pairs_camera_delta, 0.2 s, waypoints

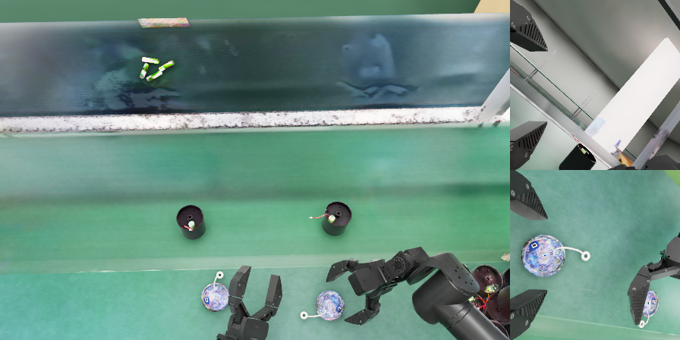R 209 336 1137, -49 57 66, -37 -82 43, 98. L 18 235 1073, 24 -93 28, 68 37 63, 98. Camera 1210, 0 -48 -88

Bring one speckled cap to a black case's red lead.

R: position x=-4 y=+1 z=+3 rotation rx=-0.2 ry=-0.2 rz=-1.4 grip=-1 | L: position x=+7 y=-1 z=+2 rotation rx=+0.2 ry=+0.0 rz=+0.1 grip=+1
